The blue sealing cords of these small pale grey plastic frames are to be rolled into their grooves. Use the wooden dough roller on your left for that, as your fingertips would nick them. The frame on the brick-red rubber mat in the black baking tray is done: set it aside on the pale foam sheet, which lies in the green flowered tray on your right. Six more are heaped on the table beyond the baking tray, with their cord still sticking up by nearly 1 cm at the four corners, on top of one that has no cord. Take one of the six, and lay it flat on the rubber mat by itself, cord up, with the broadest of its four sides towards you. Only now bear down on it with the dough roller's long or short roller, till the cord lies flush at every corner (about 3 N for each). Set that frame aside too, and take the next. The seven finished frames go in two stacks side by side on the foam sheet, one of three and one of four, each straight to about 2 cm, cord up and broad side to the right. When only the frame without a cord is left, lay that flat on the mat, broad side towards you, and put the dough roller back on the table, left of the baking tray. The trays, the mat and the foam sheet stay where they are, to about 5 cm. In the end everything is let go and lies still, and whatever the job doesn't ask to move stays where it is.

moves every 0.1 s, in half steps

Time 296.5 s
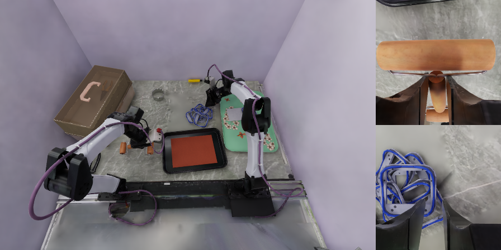C560 R531702406433571520552526581027 L447694334534594498506496400023

R480484517505504516500
R486474518509502514500
R487474516508500511500
R489476512506500510500
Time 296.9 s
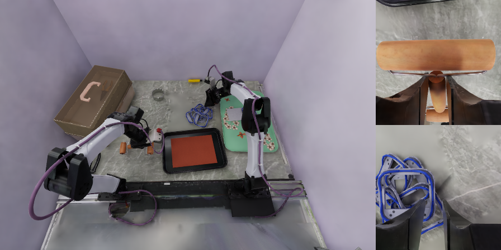C560 R530702407431569522553527580027 L447694334534594498506496400023

R490476511506498510500
R493476510506498510500
R495480509505498507500
R496484507
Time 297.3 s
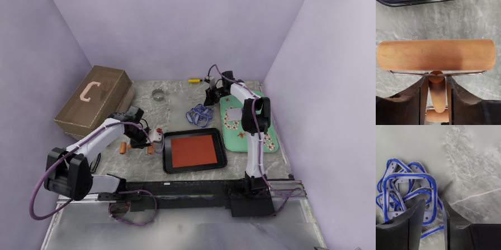C560 R528701408428566521551529581027 L447694334534594498506496400023

R497486505
R500488504
R502490505
R502490505
R502490505
R502490505
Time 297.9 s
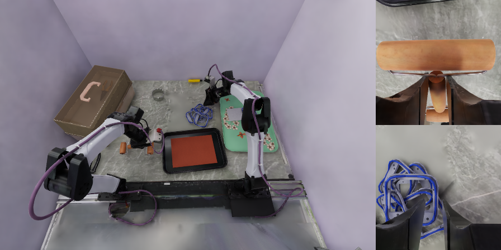C560 R528701408428566521550529581027 L447694334534594498506496400023

R502492505
R501494503
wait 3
R502506496
R500514496501500498500
R501516494
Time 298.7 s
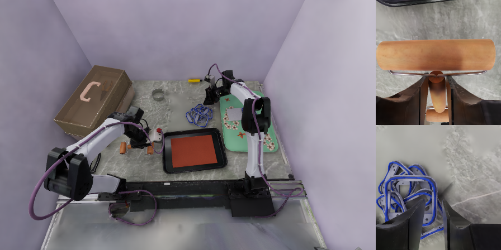C560 R528700408428565522550528582027 L447694334534594498506496400023

R500522491501500498500
R500530487
R500528487499498497500
R501524489
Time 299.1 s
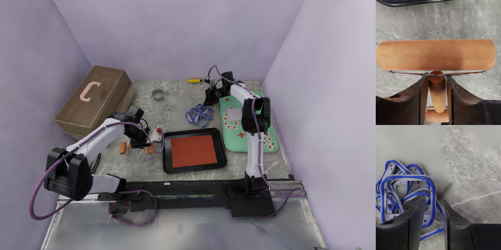C560 R528702408428565522550528582027 L447694334534594498506496400023

R501522489
R501524489
R501524485
R501520489
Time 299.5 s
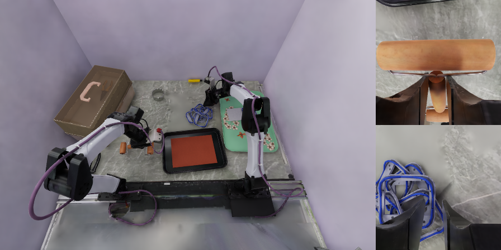C560 R528703408428565523550527582027 L447694334534594498506496400023

R501518489
R501516489
R502516488
R502516488
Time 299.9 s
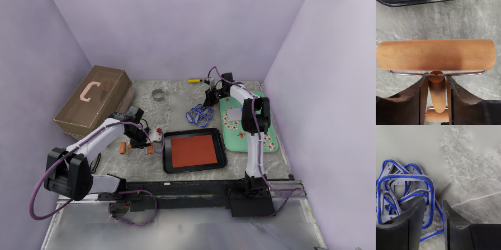C560 R528704408428565523550527582027 L447694334534594498506496400023

R501512489
R502502496
hold
R501496503
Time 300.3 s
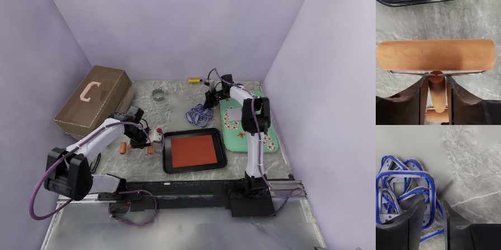C560 R528705407428566522550528582027 L447694334534594498506496400023

R501496503
hold
hold
hold
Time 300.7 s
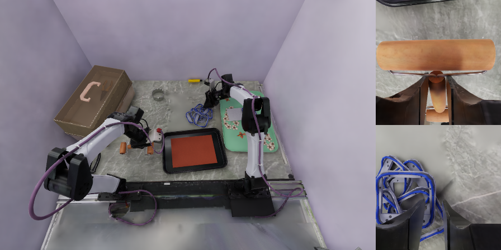C560 R528705407428566522550527582027 L447694334534594498506496400023

hold
hold
hold
R500500500500502500473
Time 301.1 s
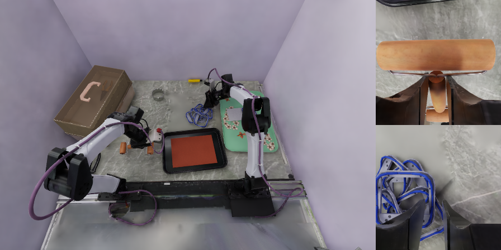C560 R529705407428566523550527582022 L447694334534594498506496400023

R498500499500500500473
R498500499500500500484
hold
hold
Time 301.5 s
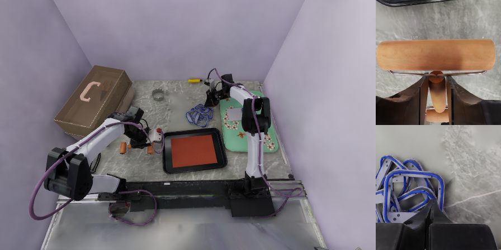C560 R528705407428566523550526582000 L447694334534594498506496400023

hold
R500488500
R502474501
R502460501
R503446504
R501432494503508499500
R500422482503514499500
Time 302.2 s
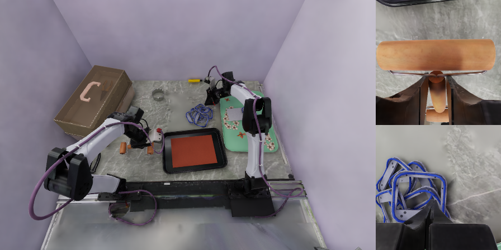C560 R528701407429566523551526582000 L447694334534594498506496400023

R493444431505532496500
R486476393508548493500
R479510367509562491500
R477516384516568490500
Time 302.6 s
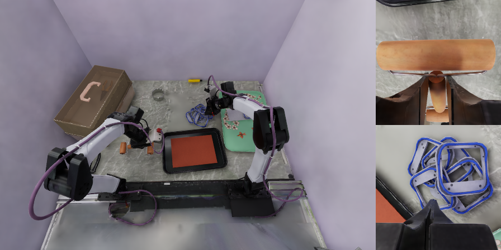C560 R526696383438571534565522572000 L447694334534594498506496400023

R481512407521574491500
R488512415522580489500
R493514410519582490500
R494516404517584489500
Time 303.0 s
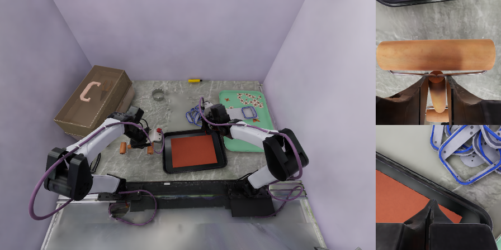C560 R522699360456572554583511554000 L447694334534594498506496400023

R500520401515586490500
R507522400514590487500
R520526423511582488500
R535534442507576486500
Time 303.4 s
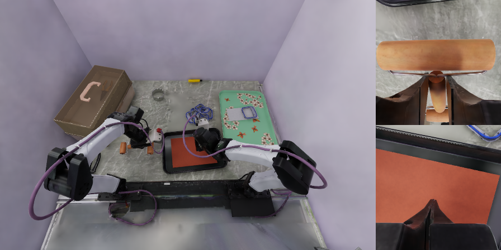C560 R515700341474570567595506531000 L447694334534594498506496400023

R549546476503562486500
R550554495503548486500
R544548507501534485500
R535536507502522488500
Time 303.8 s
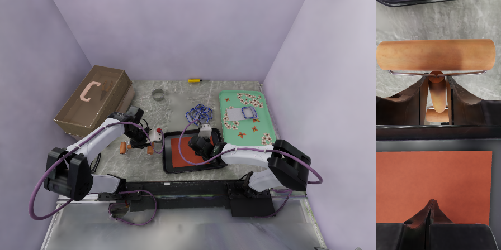C560 R518703338487570571599505514000 L447694334534594498506496400023

R529526506502516488500
R527524505502512488500
R525524504500510487500
R525524504500510487500
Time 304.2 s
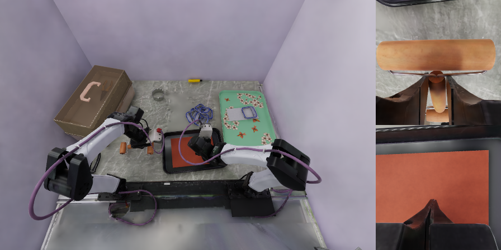C560 R520704339490569572599504510000 L447694334534594498506496400023

R521522502499508488500
R517514502500506491500
R511506501501504494500
R506502501
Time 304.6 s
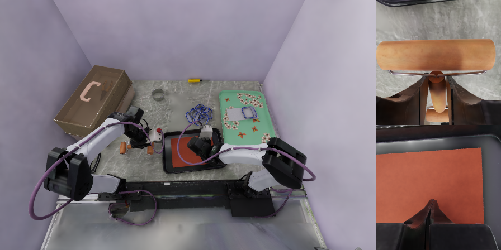C560 R522706339495569572600500507000 L447694334534594498506496400023

hold
hold
hold
hold
R496488498
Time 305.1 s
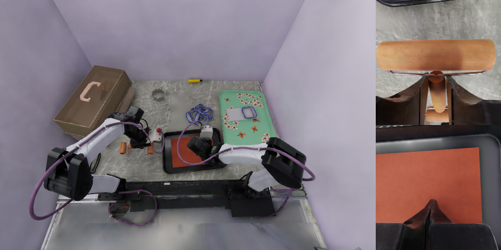C560 R523706339497569572600499506000 L447694334534594498506496400023

R498478499
R496464500
R491446504
R487424520503488508514
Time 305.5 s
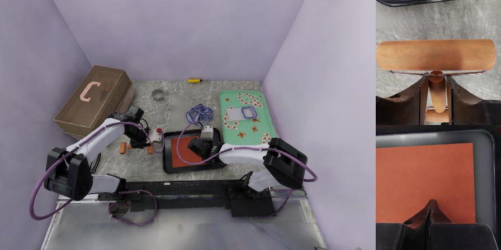C560 R525705338499571571600495506000 L447694334534594498506496400023

R484410535502478510506
R493400569498454508508
R500396599494432503500
R495406599494424503508
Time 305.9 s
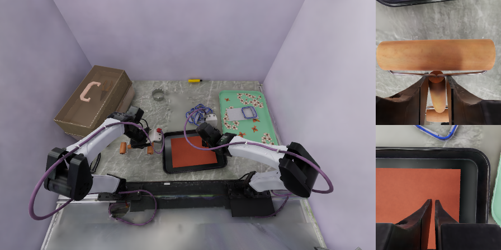C560 R529694349491572569599497516008 L447694334534594498506496400023

R481414583496420503506
R468424560498420504508
R469432554498424504505
R478436559498430504507
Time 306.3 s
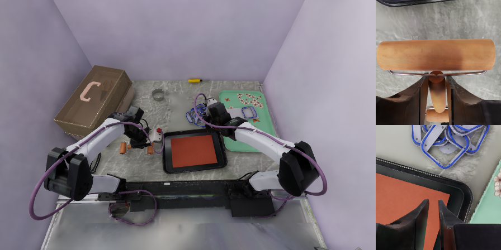C560 R529685361474574561591497542017 L447694334534594498506496400023

R485438560498434504500
R483434559500434504507
R484432557502434505500
R484438548502440505505
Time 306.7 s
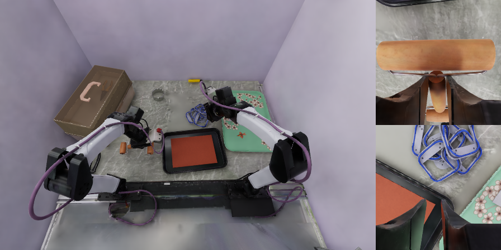C560 R530680370464577553581497559024 L447694334534594498506496400023

R484444539503444508500
R485450533503448508505
R486452531503450508500
R489450535503454508505
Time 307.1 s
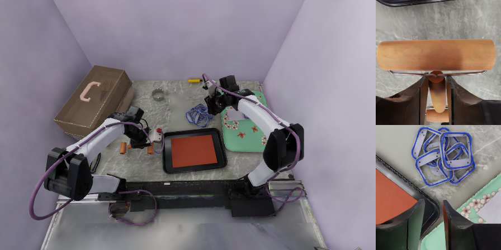C560 R531675378455578543567498574029 L447694334534594498506496400023

R489450535503454508500
R490480540502450510506
R494510546502446510500
R493536530502456510500
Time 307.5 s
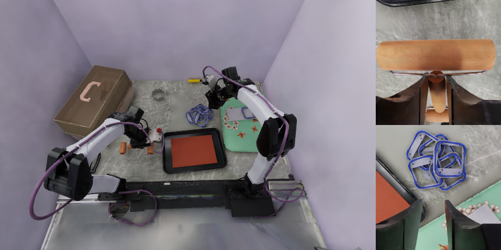C560 R533677385450580533554498584034 L447694334534594498506496400023

R488544514503466511500
R479514500506474514500
R477492501510480516500
R476480508510484516500
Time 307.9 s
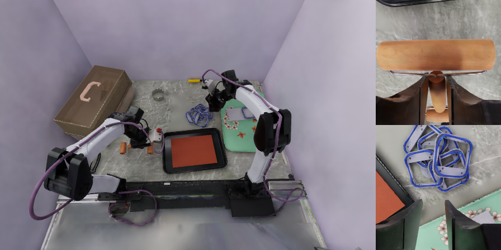C560 R533683385449581528547500588034 L447694334534594498506496400023

R478480507510488516500
R478480507508488515500
R478480507507488517500
R482482504506490514500
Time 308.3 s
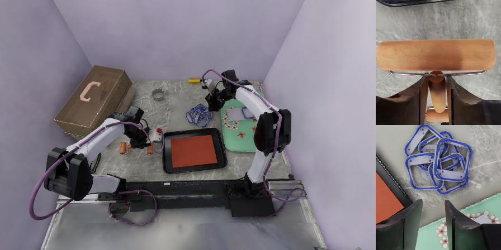C560 R532682386446579528544499590034 L447694334534594498506496400023

R485484503505492512500
R490488502503496508500
R494492499502498505500
R498494499
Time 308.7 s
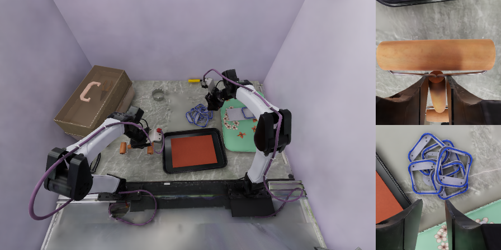C560 R530681386441576527542500591034 L447694334534594498506496400023

R501496498
R504498497
R504498497
R504498497
R503496499
R503496499
R501496498
R501496498
R501496498
R494502508493504501500 L485500499
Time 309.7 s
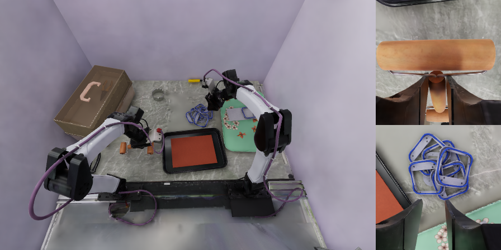C560 R530681386441576527542500591034 L447694334534594498506496400023

R486510518486506504500 L469500499
R478518525479508505500 L461500497
R470526532474508507500 L454500494
R467538528469510508500 L467500490
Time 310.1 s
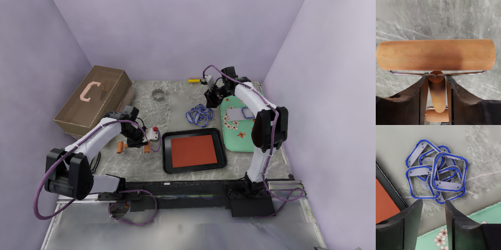C560 R529681391441576526545504589034 L443694335534594500508497400023

R465542520464510508500 L482500486
R461538518463510510500 L491500486
R458534519465508511500 L494500486
R458536519464508513496 L493500487
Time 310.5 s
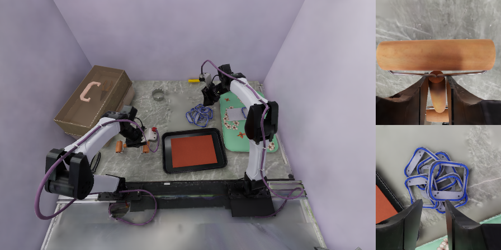C560 R526685395439577521549515586034 L442694335534594500507497400023

R459538514462508512500 L493500487
R461538509465508511500 L495500488
R462538503466508509500 L497502489
R465538498468506510500 L498504490
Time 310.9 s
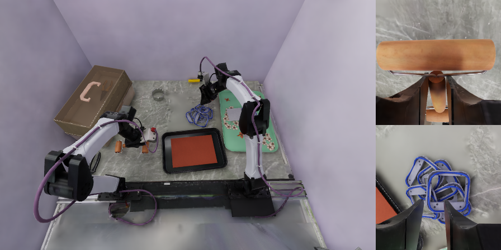C560 R522689400437576515552528581031 L441693335535594500506498400023

R464536499469506511500 L497506492
R465542493473504508500 L498506495
R468548483478502507500 L499504497
R472540481482500504500
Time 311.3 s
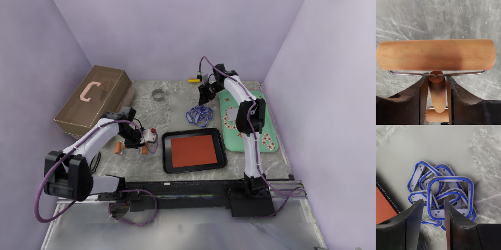C560 R520692401435575511554535576031 L441694334534594498506496400023

R474530484486498504500
R477526488489498503500
R481526490489498503500
R482526491490498502500
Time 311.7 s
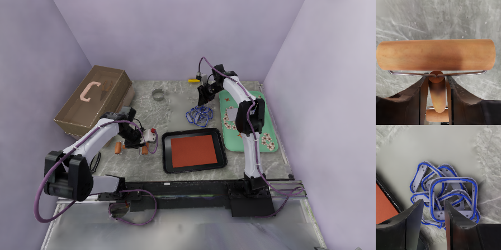C560 R519692400434575510554537576031 L441694333534594498506496400023

R482526491492498503500
R486524493492498503500
R489518494495498502500
R496510498
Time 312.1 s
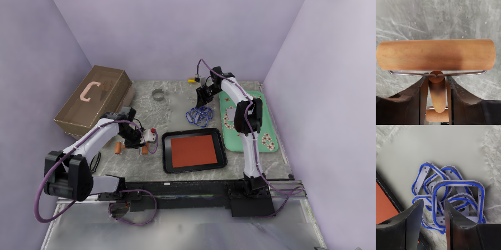C560 R517696399434575507553540575031 L441694333534594498506496400023

hold
R501494503
R501494503
R501494503
R501494503
R501494503
R501494503
R501494503
R501494503
R501494503
R498504499
R496510495
R494516495
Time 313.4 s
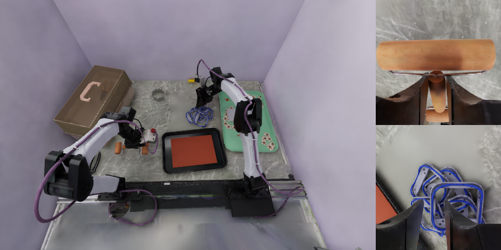C560 R517696399433574507553540575031 L441694333534594498506496400023

R495520488
R492518485
R493512487
R495508488
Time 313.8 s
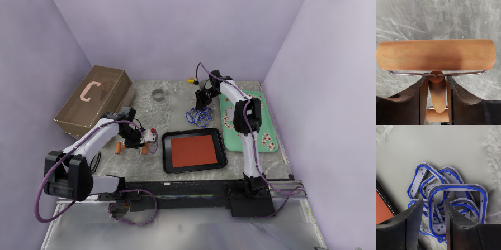C560 R516701398434574506553541575031 L441694333534594498506496400023

R496502491
R497500489
R498498487
R497494489
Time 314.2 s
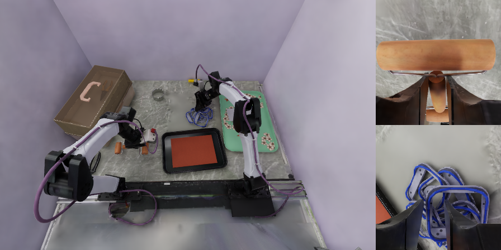C560 R516703398433574506553541574031 L441694333534594498506496400023

R497488492
R497486492
R500486491
R500486491
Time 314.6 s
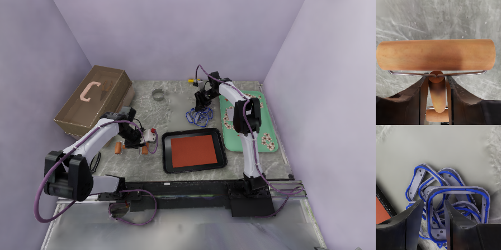C560 R515703397433574506553541574031 L441694333534594498506496400023

R500486491
R500486496
R500492500
hold
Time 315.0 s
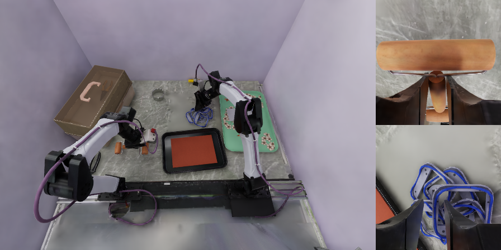C560 R515700396433574507552540575031 L441694333534594498506496400023

R504506502
R504508502
R504508502
R504508502
R502508501
R502508501
R502506501
R502506501
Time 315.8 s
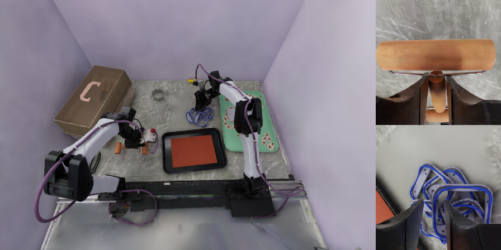C560 R515700397433574507553540575031 L441694333534594498506496400023

R502506501
R503510499
R501514498
R501514498
R501514498
R501512498
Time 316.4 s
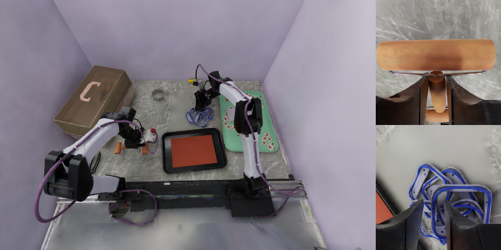C560 R515701397433574508553540575031 L441694333534594498506496400023

R502512496
R502512496
R502512496
R502510496
R501508498
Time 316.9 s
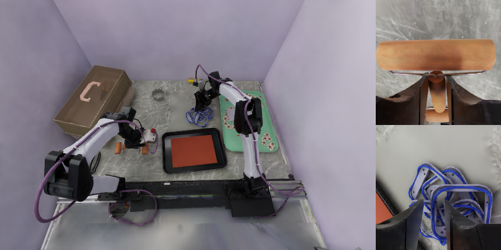C560 R515702397434574507553540575031 L441694333534594498506496400023

R501508498
R500506500
R500504500
R500504500
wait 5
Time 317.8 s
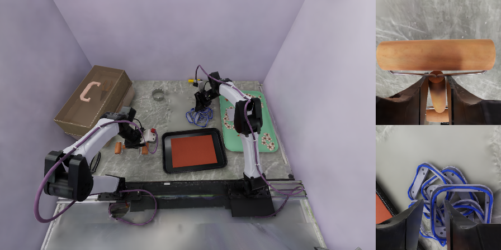C560 R515702396434574507553540575031 L441694333534594498506496400023

hold
hold
hold
hold
R500496500500500500469
